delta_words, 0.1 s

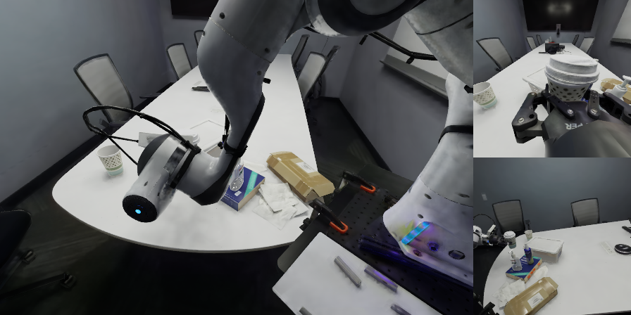R -154 403 604, 5 25 97, 100 1 -5, 77. Camera 607, 2 57 82, 100 -4 0

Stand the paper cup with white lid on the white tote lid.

R left 4 up 7 away 35 tipnear 2 ccw 1 open 1
